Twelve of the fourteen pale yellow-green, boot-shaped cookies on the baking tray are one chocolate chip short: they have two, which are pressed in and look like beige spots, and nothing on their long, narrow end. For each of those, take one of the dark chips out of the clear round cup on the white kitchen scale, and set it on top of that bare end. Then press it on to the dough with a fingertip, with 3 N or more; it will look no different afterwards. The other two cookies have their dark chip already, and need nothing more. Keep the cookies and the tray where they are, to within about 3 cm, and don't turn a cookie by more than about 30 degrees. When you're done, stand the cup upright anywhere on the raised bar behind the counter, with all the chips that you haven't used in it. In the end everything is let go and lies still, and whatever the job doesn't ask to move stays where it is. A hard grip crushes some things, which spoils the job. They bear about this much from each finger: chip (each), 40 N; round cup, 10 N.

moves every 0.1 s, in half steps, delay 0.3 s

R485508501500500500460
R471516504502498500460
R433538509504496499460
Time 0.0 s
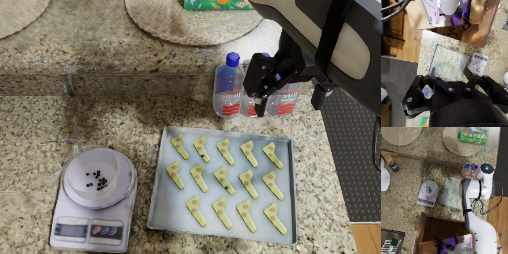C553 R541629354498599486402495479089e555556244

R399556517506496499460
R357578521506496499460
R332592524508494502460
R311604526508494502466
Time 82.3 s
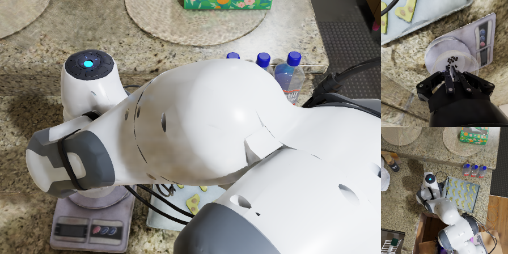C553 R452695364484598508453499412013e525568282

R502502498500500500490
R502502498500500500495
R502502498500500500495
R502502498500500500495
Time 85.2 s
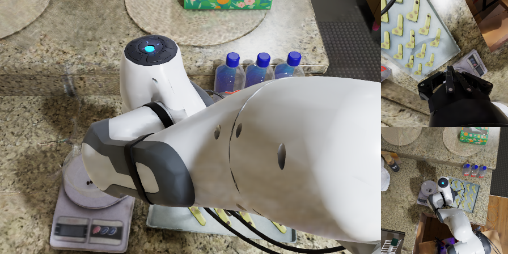C553 R492684353497600503425500434005e541557262

R542552476500514500495
R516542489502508500495
R502524500
R497510505
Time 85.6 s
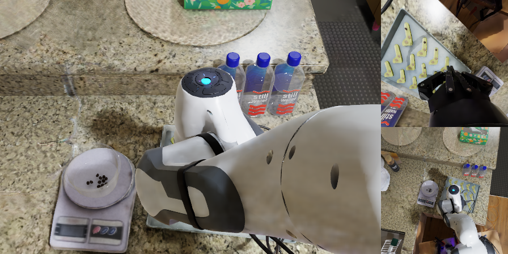C553 R509694344501600499415500447005e545556259

R496502507
R496500507
R496498507
R496498507
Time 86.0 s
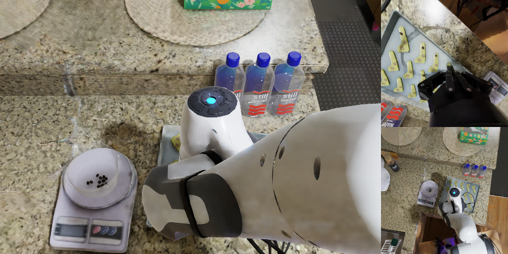C553 R510699343501600499415500448005e544557262

R496494507
R496490507
R496488507
R495486507
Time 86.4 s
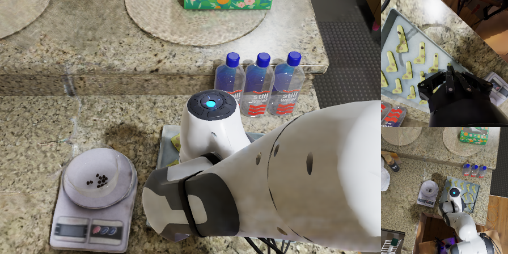C553 R510701343501600499415500448005e543557263

R497486505
R497486505
R497488504
R496490501
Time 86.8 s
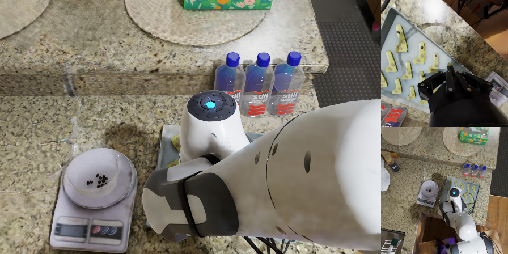C553 R510701344501600499415500448005e543557263

R496494499
R496498497
R499500496
R501502496
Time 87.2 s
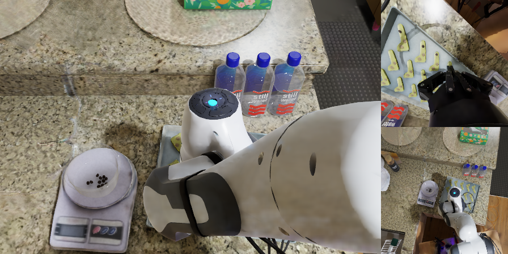C553 R510699345500600501414500448005e544557262

hold
hold
R498506498
R496514497
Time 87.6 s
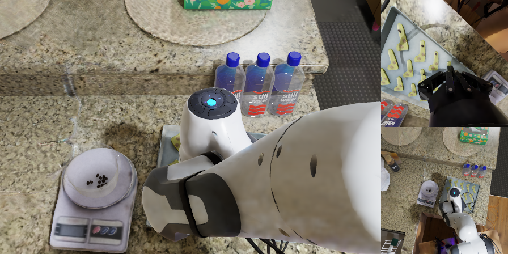C553 R509699344500600500414500448005e544557262

R496512497
R496512497
R498512500
R498512500
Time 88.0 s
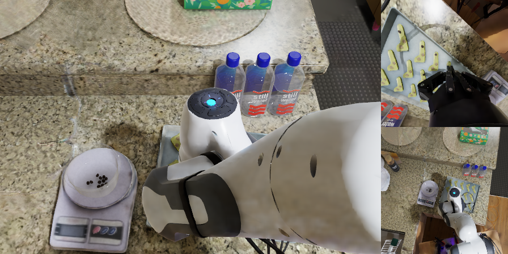C553 R509700344500600500414500448005e544557262

R498512500
R498510500
R498508502
R497504504
R497502504
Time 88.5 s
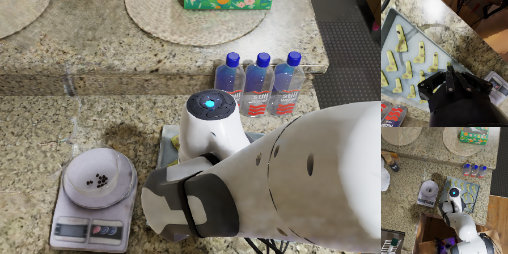C553 R509701343501600499414500448005e543557263

R497500504
hold
R498498500500500500516
R498498500500500500516
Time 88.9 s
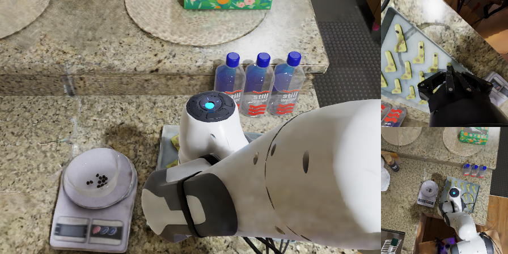C553 R509701344501600500414500448005e543557264

R498496500500500500515
R498492500500500500506
R498490500
R500486500
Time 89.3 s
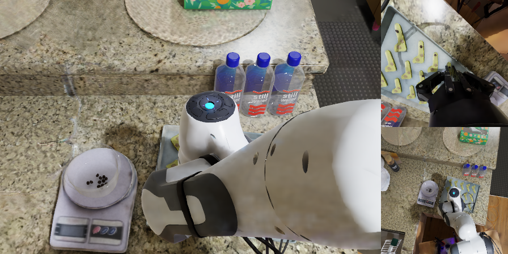C553 R509701344500600500414500448021e543557264

R500486500
R500488500
R500488498
R500488498
R500490498
R501492496
R503494495
R503498496
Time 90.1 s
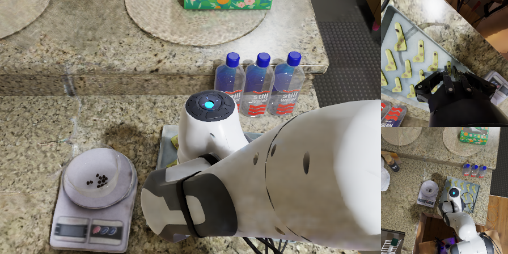C553 R509700344500600501414500448021e543557263

hold
hold
hold
hold
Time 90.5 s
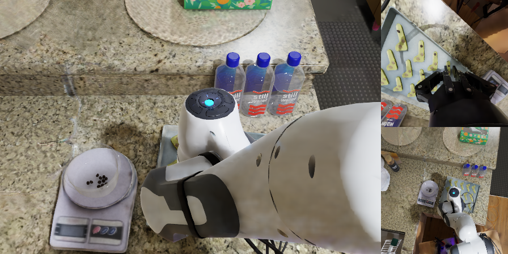C553 R509699344500600500414500448021e544557262

R502502498500500500479
R505502495500500500479
R505504495500500500482
R507508495500500500492
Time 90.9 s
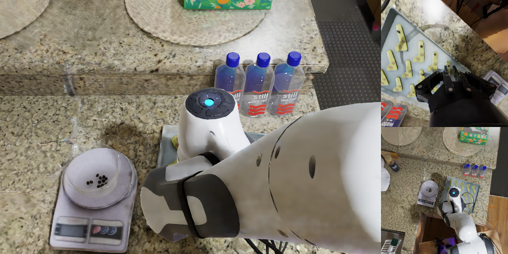C553 R509699344500600500414500448018e544557262

R505512497
R504516499
R504518499
R504522499
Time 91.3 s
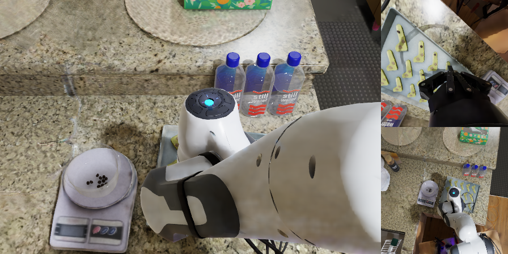C553 R509700343500600500414500448000e544557262

R505526497
R505530497
R505528497
R505528497
R505526497
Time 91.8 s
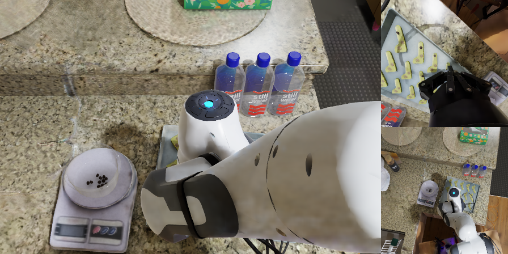C553 R509700343501600499414500448000e543557263

R505526497
R505526497
R505526497
R504526499
R504526499
R504526499
R504526499
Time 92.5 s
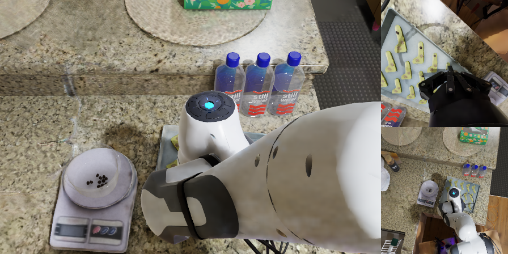C553 R509701343501600500414500448000e544557262

R504526499
R504526499
R504526499
R504508499
R504490499
R505452497
R505416497
R491384504
R477364512504498503500
R440382527505494503500
R405410536505490503500
R362450550505486503500
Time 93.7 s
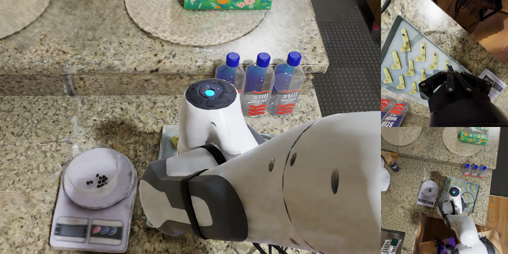C553 R508690343500600499414500448000e546556256

R333478561504484503500
R314498573502484502500
R306508582502484502500
R316512586501484504500
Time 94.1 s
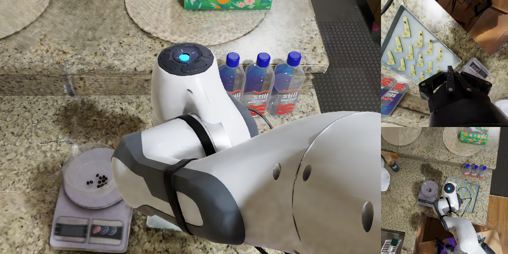C553 R492677348498600505418501443000e545556255

R328512584502484502500
R367510573502488502500
R400506562500492500500
R442502546
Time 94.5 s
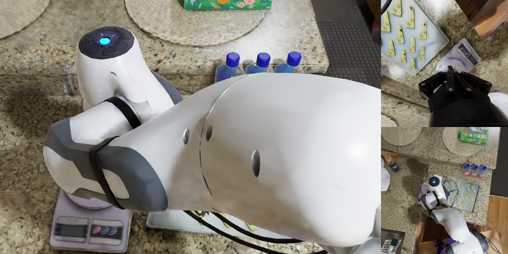C553 R465678357494600506423500436000e535560267

R471496533
R487494522
R495492515
R498492512
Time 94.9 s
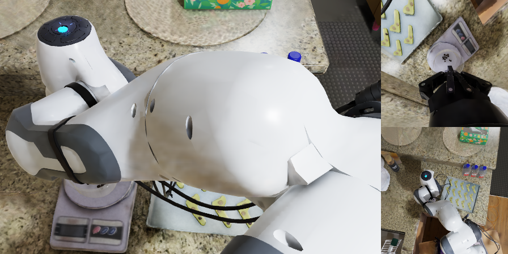C553 R453679363492600505425498433000e529564276

R498494510
R499498506
hold
hold
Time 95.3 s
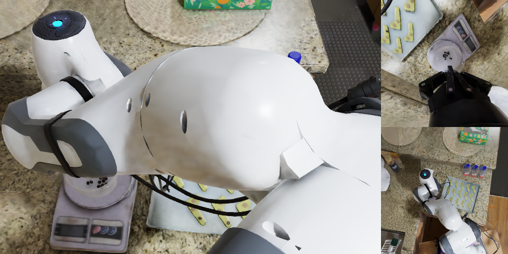C553 R453678364494600506426499433000e528565277

hold
hold
hold
hold
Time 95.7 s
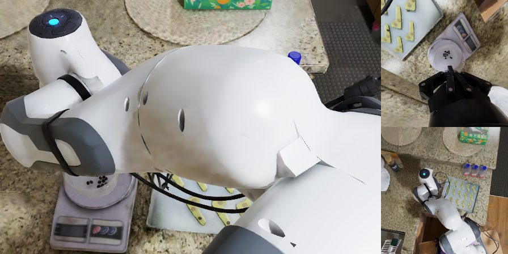C553 R452679364494600506426500433000e527565277

hold
hold
R502508500500502500514
R506516499500506500512
R510536500500510500510
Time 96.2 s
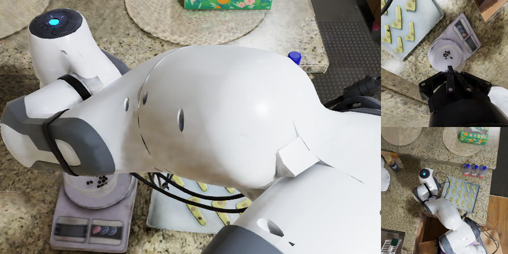C553 R452679364494600506426500433000e527565278

R514554501500514502500
R512568500502512502500
R511574498502510502500
R507564497504506503500
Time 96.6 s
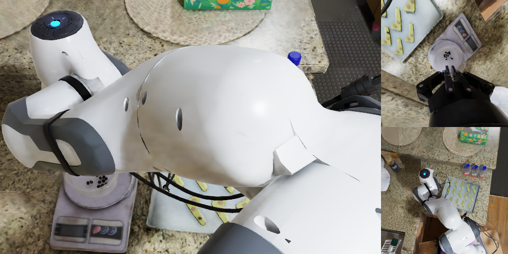C553 R454683365495600505423499437013e526566279

R503550496
R501530496
R501514496
R503506496
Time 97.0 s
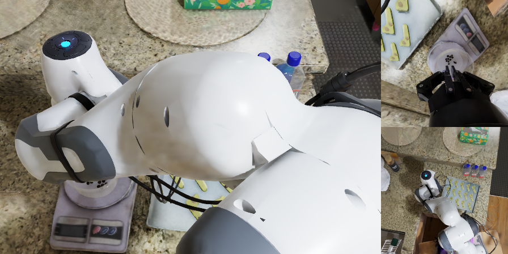C553 R455691365495600505421499439013e525568282

R505502497
R505502497
R505500495
R505498495
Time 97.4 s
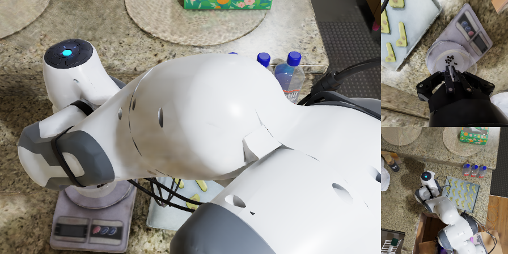C553 R454693365495600506420499439013e524568282

R505494497
R503494496
R502494498
hold
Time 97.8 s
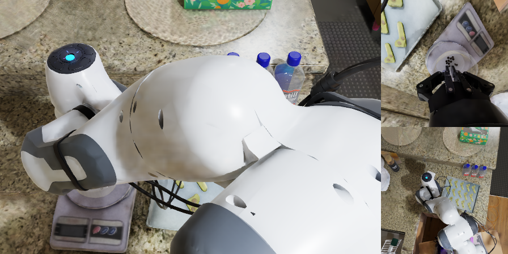C553 R455694365494600507420499439013e524568282

hold
hold
R500508502
R498512502
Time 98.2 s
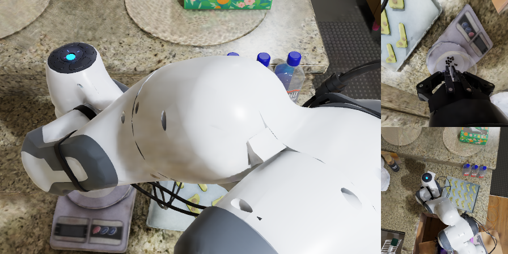C553 R455693364494600507420499439013e525568281

R498516502
R495518503
R495516505
R495514507
R493514507
R493512507
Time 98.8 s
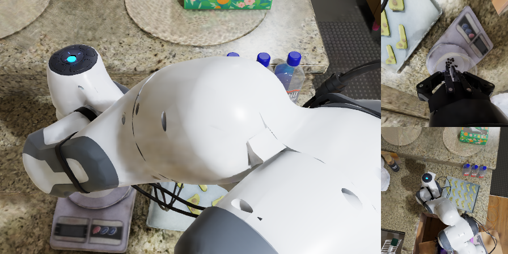C553 R455694364494600507420500440013e525568282

R493510507
R495508507
R495502507
R495502505
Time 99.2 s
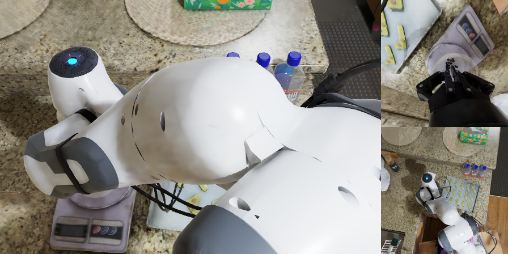C553 R455695364494600507420500440013e524568282

R495502505
R495502503
hold
hold
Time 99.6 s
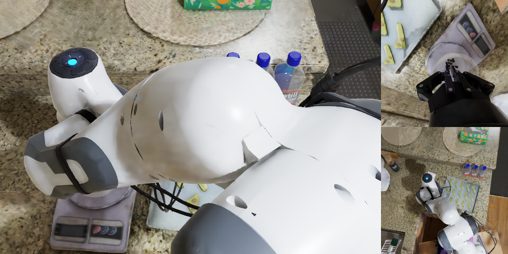C553 R455695364494600507420499440013e524568282

hold
hold
hold
hold
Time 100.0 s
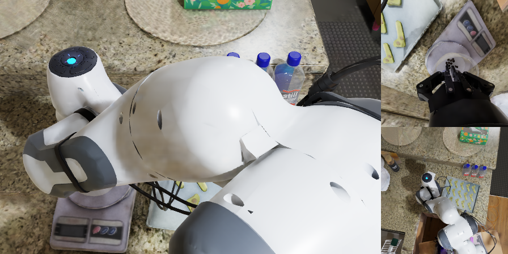C553 R454695365494600507420499439013e524569283

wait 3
R503496496
R503492496
R500494498
R500494500
R500494500
R500494500
R500494500
R500494500
R500494500
R500494500
R500496502
R500496502
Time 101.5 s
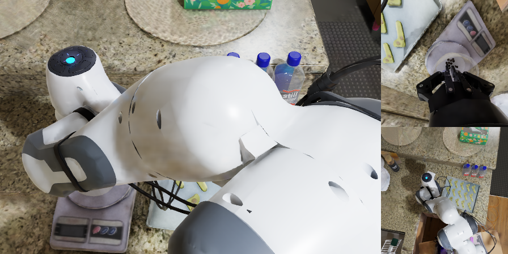C553 R454695365494600507420499439013e524569283

R500496502
R500496502
hold
R502502500
R502506500
R502506498
R502506500
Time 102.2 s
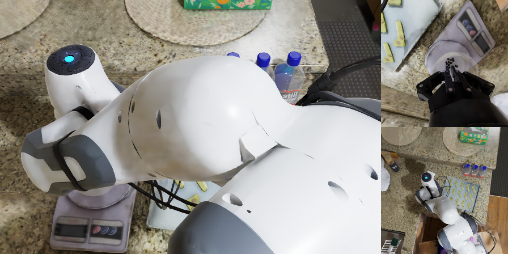C553 R454695365494600507420499439013e524569283

R502504500
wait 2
R502502500500500500488
R502502500500500500488
R502502500500500500490
R502502500500500500495
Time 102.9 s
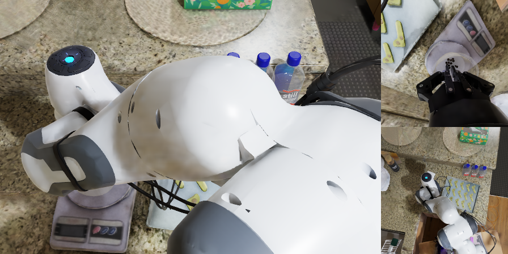C553 R454695365494600506420499439008e524569283

R502502500500500500495
R502502500500500500495
R502484498
R503464496
R504428493
R504394489
R515388485
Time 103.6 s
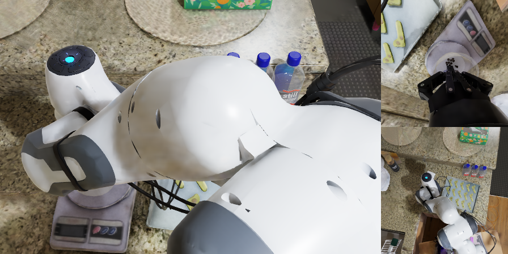C553 R454695365494600507420500440005e524568282

R526398483
R565432480498502500495
R600464481496504499495
R649486479494504499495
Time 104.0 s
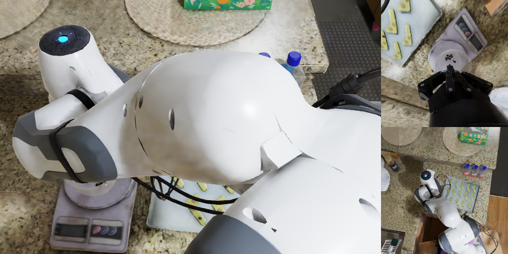C553 R455682365495600507420500440005e527565278

R683494473494504501495
R710492468494504501495
R725488463495504503495
R730484460495504503495
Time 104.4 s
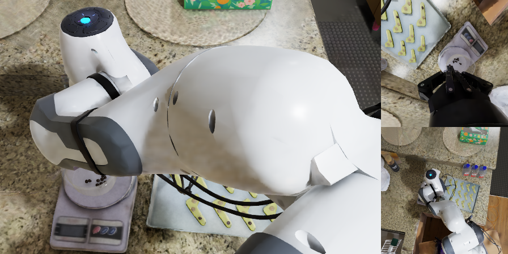C553 R472679366498600506418502443005e534561272

R731484456495504503495
R721492456495504503495
R710500458498504502495
R685524463498502502495
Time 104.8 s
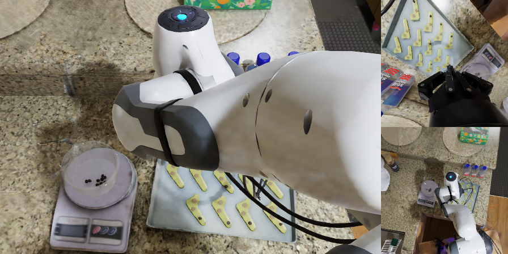C553 R508679365500600503415502448005e544558265

R664546467
R621570475500498500495
R589586483
R547586491
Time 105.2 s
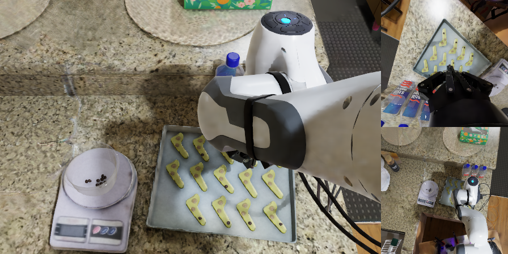C553 R543682361500600499412500453005e551556261

R519582498502494500495
R504558501502494500495
R498538502504494503495
R495522503504496503495
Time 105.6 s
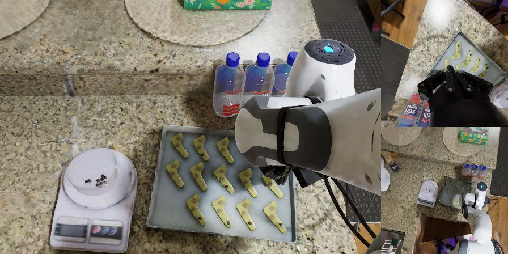C553 R551693359501600499412500453005e551557264

R493514503503496505495
R491512502503496505495
R491510502505496505495
R491508502505496505495
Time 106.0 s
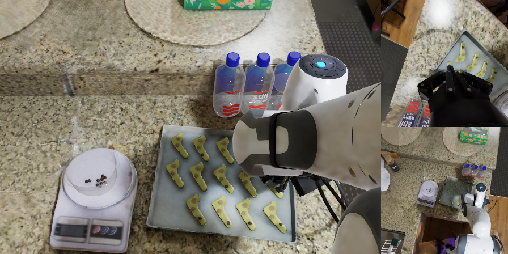C553 R552698359502600498412501453005e550558269

R491506502503496505495
R492504500503496505495
R492502500503496505495
R492502500503496505495
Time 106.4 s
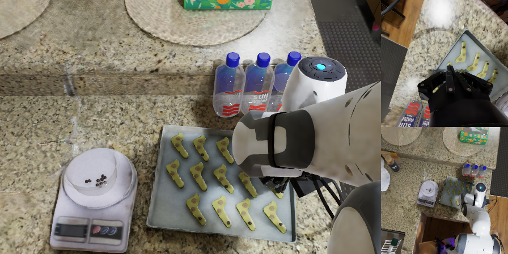C553 R552699360502600498412501453005e550559270

R492502498504496503495
R496502497
hold
hold
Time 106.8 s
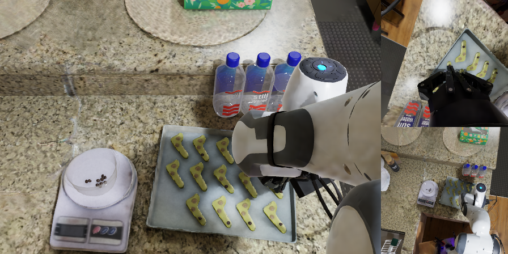C553 R551699360501600499413500451005e549559270

hold
R502496500
R500496500
R500496500
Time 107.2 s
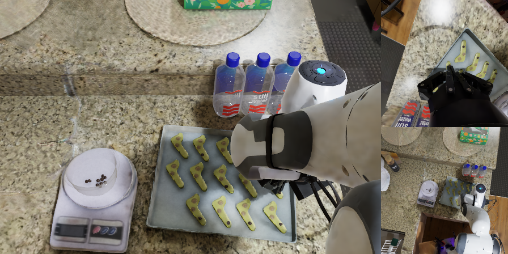C553 R551700360501600500413500451005e549559270

R500496500
R500496500
hold
R500504500
R500510498
R500510498
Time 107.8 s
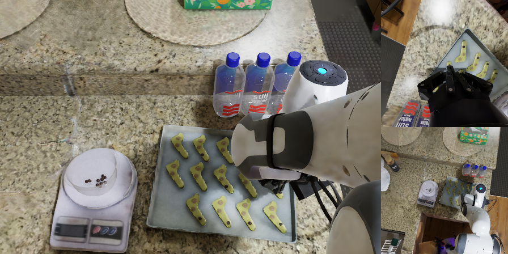C553 R551700360501600500413500451005e550559270

R502510500
R502508500
R502508502
R502508502
R500508502
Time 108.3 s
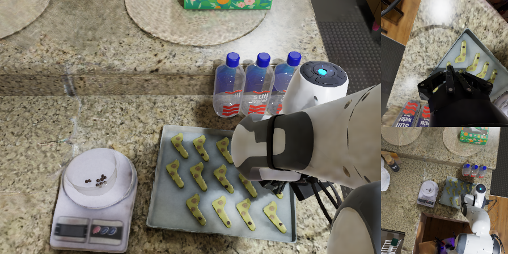C553 R551700360500600500413500451005e550559270

R500508502
R500508502
R502506502
R502504502
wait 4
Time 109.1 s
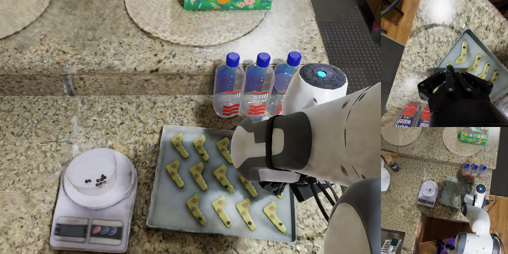C553 R551701359501600500413500451005e549559271

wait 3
R500498502500500500516
R500498500500500500516
R500496500500500500515
R500494498500500502506
R500492498
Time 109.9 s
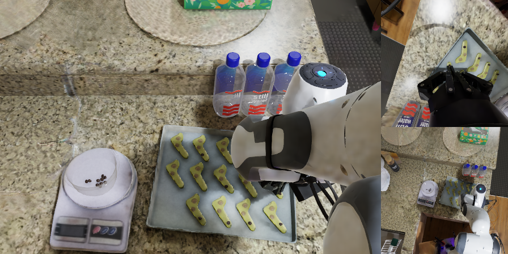C553 R551701360501600500413501451015e549559271

R500490498
R501490496
R499490496
R499492494
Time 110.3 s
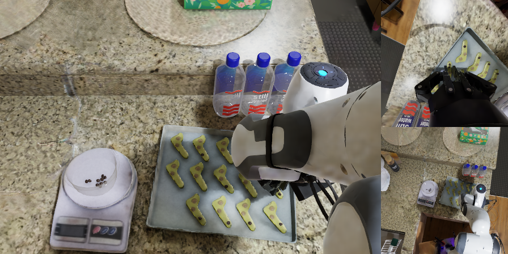C553 R551701360500600501413500451021e549559271

R499492494
R500492492
R500492492
R500492492
R499494494
R501494494
R501498496
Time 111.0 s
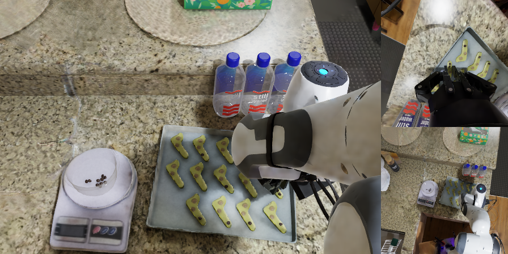C553 R551700360500600500413500451021e549559271

hold
hold
hold
hold
